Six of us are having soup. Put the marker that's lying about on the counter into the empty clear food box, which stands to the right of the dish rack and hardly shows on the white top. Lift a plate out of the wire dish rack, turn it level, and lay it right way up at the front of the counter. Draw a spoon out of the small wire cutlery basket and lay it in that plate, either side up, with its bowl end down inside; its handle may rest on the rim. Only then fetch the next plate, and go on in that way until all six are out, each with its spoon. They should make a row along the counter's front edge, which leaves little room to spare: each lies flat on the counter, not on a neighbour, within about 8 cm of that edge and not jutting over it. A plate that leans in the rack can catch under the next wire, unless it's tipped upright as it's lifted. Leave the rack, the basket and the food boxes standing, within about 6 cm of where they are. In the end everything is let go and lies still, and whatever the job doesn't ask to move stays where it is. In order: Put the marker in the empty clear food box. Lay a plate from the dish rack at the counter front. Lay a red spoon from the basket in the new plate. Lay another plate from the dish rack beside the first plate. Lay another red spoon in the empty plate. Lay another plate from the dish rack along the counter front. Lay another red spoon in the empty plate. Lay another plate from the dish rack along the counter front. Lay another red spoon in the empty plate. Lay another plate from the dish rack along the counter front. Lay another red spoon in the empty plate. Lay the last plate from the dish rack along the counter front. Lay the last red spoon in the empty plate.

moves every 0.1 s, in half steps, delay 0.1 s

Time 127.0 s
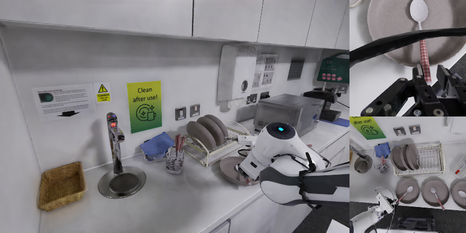C519 R583619400508587548598502481028e624524271

R489412557448552539508
R489424581441560544508
R487434602435566547506
R483442614430568552500
R480446621428568555500
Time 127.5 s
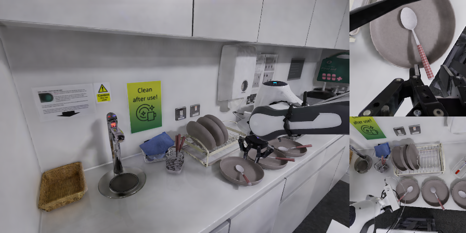C519 R584602407501598521585511448036e624517283

R480448625428568555500
R481450629428568555500
R481452631428570553500
R484456634428570553500
R488458636430568552500
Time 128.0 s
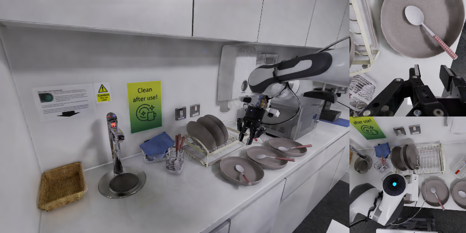C519 R582591426472595487552504414036e633508320

R493462639429568550500
R498466642429568550500
R500472644429568548500
R502478646429568548500
R506484647431566546500
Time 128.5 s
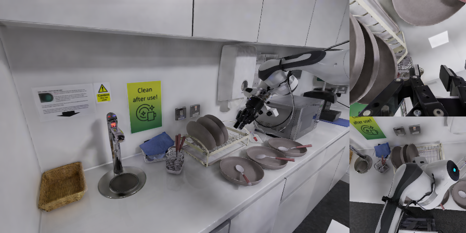C519 R580582447436572473514477404036e648513349

R509490649431566546500
R512496642434562543500
R515502637438558541500
R503514617448548531500
R492526597459540523500
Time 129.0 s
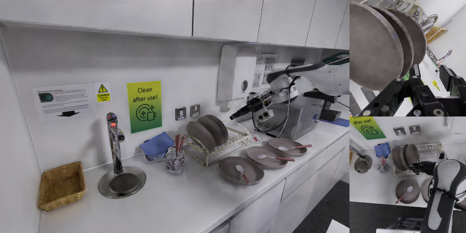C519 R580576469410540481492442419036e658524366

R473536567472528513500
R459542543483518505500
R467540532488512500500
R482536525491510497500
R500534526493510497500
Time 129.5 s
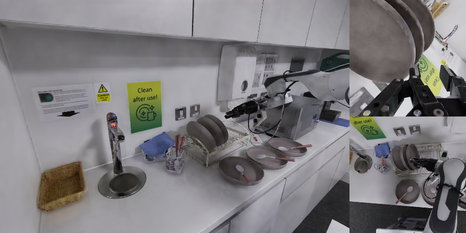C519 R574577476406530486489431428036e658528371

R511532527493510497500
R513534528493510497500
R513534526494508499500
R512530520496506499500
R509524515
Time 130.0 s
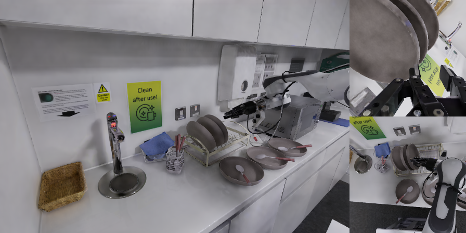C519 R573579477405530488486430430036e658528372

R506514509
R501504504
hold
R498496498
R498498498
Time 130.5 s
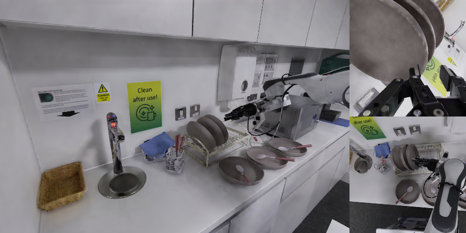C519 R574581479405530489486429431036e659530373

hold
R501502496
R501504496
R503502495
R503502495
R501502496
R501500496
R501500496
R501500496
R487504494
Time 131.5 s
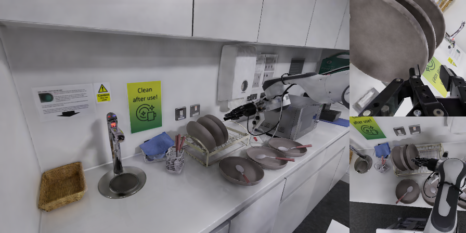C519 R574581479405530489486430430036e658530373

R472510490
R451518488500498498500
R437524486
R439524490
R450520492
R471514499
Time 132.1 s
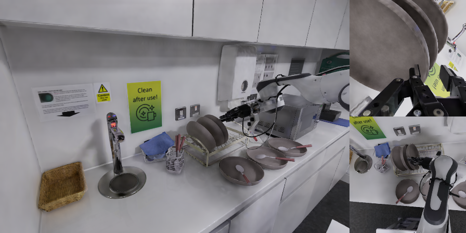C519 R565584477406532487486430430036e655530374

R488508502
R499504504
R501502504
R501502504501502504464
R501502504501502504464
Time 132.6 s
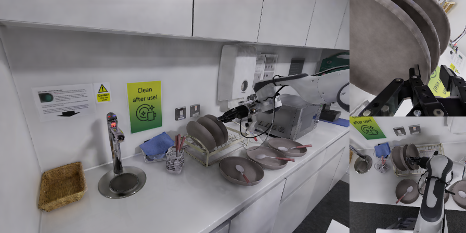C519 R563585477406533487485430430035e654530374

R501502504501500504467
R498500502501500504476
R508494509494500511485
R514486514489500518493
R533478525481498530493
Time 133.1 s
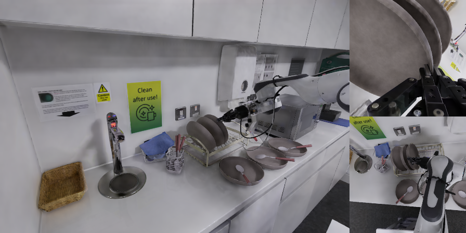C519 R563585477406531488485429431008e655531375

R544470535472498541493
R556468545466498548493
R561470551462496553493
R555474548466496550493
R545476541469494544493
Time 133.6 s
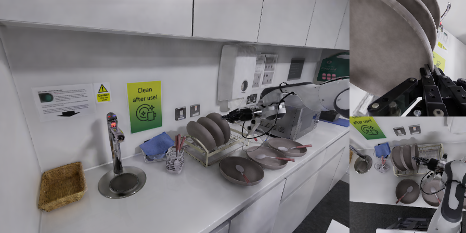C519 R571582483401508487501418443007e661539380

R520474523479494532493
R499468508487494520493
R483462495492494512494
R475458486495494507494
R477442482497494505494
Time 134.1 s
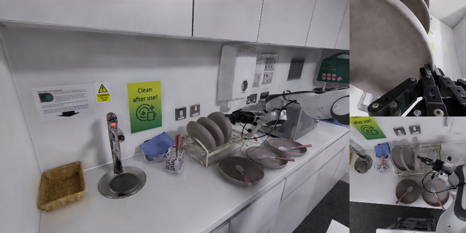C519 R575581486401491487514414452006e665547385

R483430483496494503494
R500406486
R514384487
R522386488
R524398486
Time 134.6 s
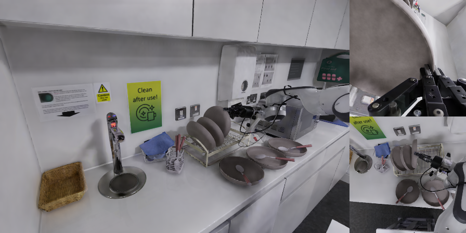C519 R573569486402489486517414453006e664544383

R516432485
R510458486
R504476487498494502494
R502482488498494502494
R502484488498494502494
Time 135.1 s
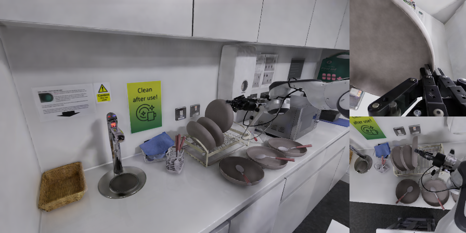C519 R575560486401490487515413452006e664540380

R502484488498494502494
R503484491
R503488495
R504492497
R502496500
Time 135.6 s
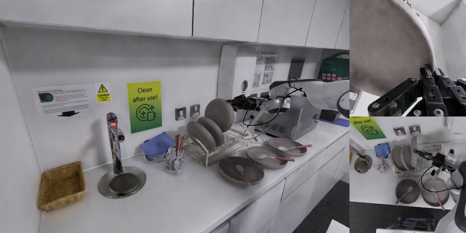C519 R575558484402489484517413453006e664540380

hold
hold
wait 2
R511498484506498497494
R523494468512494496494
R549486429525486492494
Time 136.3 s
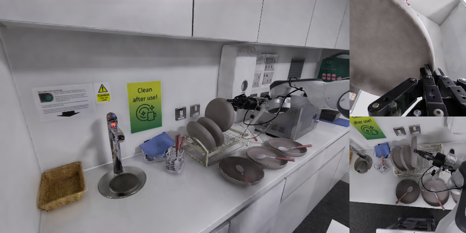C519 R576557484402489483518414453006e664539380

R572484395538480487494
R584490362554476483494
R589496341561472480494
R578510325569470476494
R565522319573468476494
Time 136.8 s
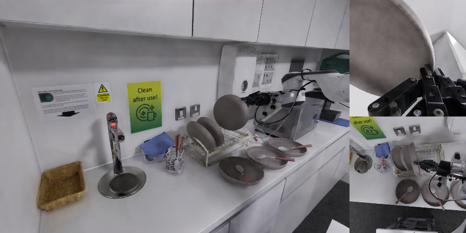C519 R590551465406499466524427436006e667531371

R544542316577466475494
R528556315581464476494
R506576318583462476494
R493590323583462476494
R474608330583462476494
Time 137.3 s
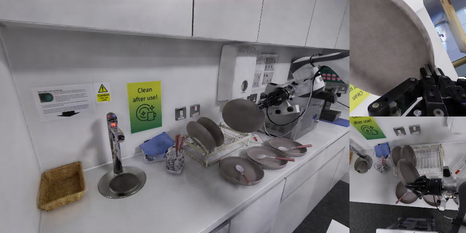C519 R597556434418529451535458416006e659516352

R464618336583462476494
R449634350581464476494
R439646364583466476494
R427656376581466476494
R424658385579466477494
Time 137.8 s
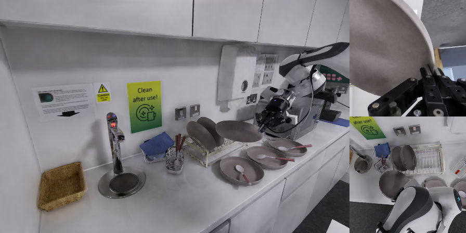C519 R587573406434558452554491416006e637508325

R416658397578468479494
R411656407574468482494
R408656420572470482494
R407652428568470483494
R426644447559474486494
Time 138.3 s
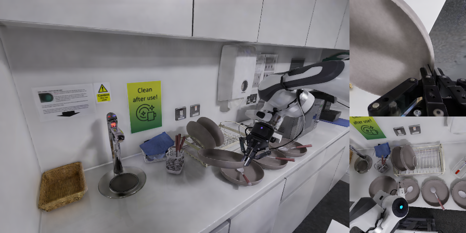C519 R566600386450580468570516430006e621513296

R447634464549478488494
R476614488535484492494
R492598503524488498494e506490521
R500580514514490502494e510476547
R500572514509492503494
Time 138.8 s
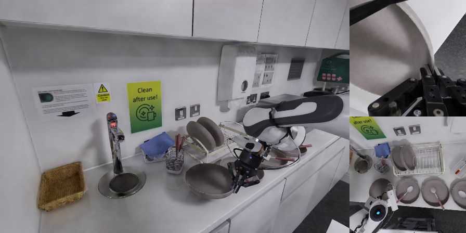C519 R558621379459590483577524441006e618518284

R496560511505490503494
R491554510505490503494
R491544510505490503494e517470568
R492538512505492503494e521472565
R491528508505492503494
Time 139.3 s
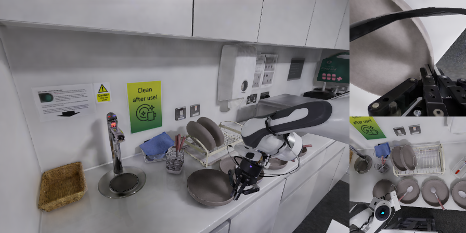C519 R559630380459590485577525441006e620515291

R488520504505490503494
R490514502505490503494
R490510502506490501494
R490508502506490501494
R490508502506490501494
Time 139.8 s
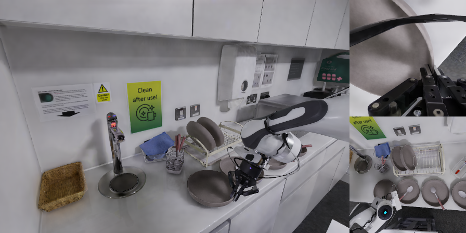C519 R559632381458589484577526441006e621513295

R492508499504492501494
R494506501502494500494
R496504501
hold
hold
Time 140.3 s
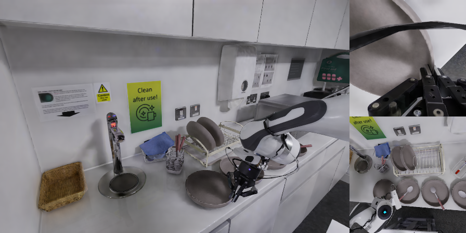C519 R558633381458589485578528444006e622512297

hold
hold
hold
hold
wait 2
R502500502500502500523
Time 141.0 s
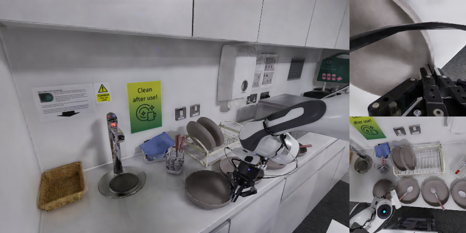C519 R558633381458589484579527445006e622512297

R502500502500502500523
R502500502500502500522
R502500502500502500513
R502500500500502500505
hold
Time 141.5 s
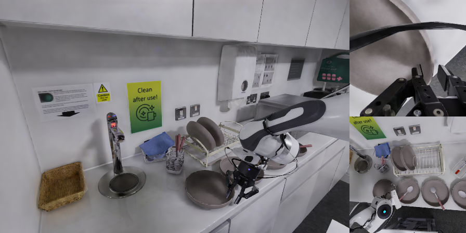C519 R558633381458590484579527445030e622512297

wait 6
R508482501
R517464505
R526432512494516503500
R536404518489532506500e517516430
R514392536483550507500e515514445
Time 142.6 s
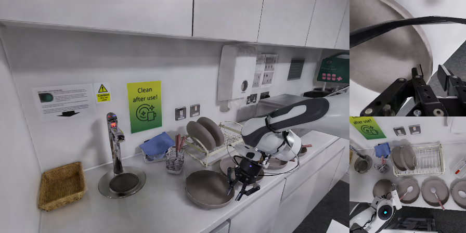C519 R560629383456589485575527440030e622513294

R492390548481562507500
R466396561475574510493
R447398572472582513493
R439400583468586515500
R437404594468590515500e492492528
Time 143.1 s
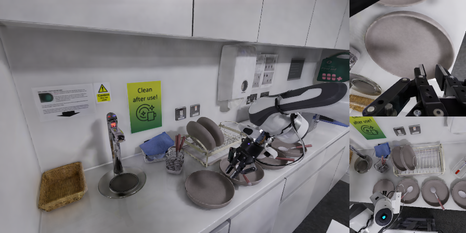C519 R557610394447585496540521411022e622515288

R432412603470592515500e488490538
R424422606470592517500
R417430609470592517500
R416436614469594519500
R412442618469594519500
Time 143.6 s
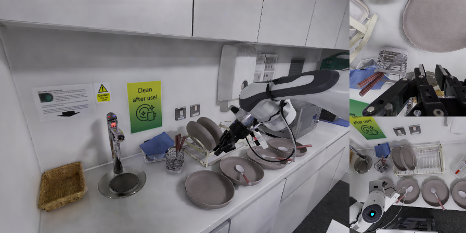C519 R544595411443581515481505402023e618515292

R411444620469594519500
R407450623469592519500e455500593
R407454625471592519500e438514591
R405456623473588519500
R405458621473586519500
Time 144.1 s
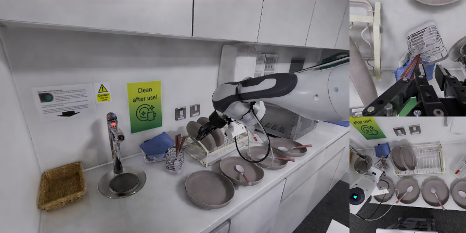C519 R528589430451581533428483432023e606518303

R419474611480572515500
R432494601485560509500
R448518578492538501500
R460528562497522496500
R473514543502510498500
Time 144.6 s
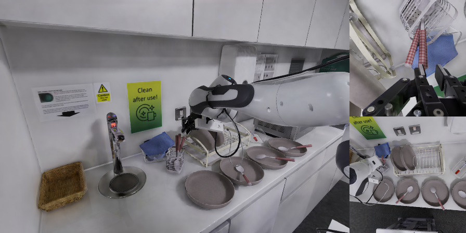C519 R514590446458581540410469468023e592527314

R482494527
R487476518
R490466512
R491466510
R493468509
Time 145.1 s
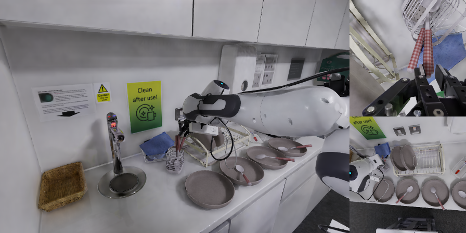C519 R512594449461582542409471471023e587532316

R495472509
R499480504
R500488500
R502496498
R501500496
